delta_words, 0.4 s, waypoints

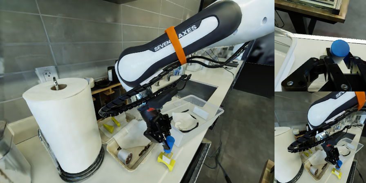R 121 344 263, 51 74 -44, -64 -1 -77, 28. Camera 453, 1 46 89, 100 -3 0

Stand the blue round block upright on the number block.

R right 2 down 14 near 1 tipnear 1 tipright 3 close 28
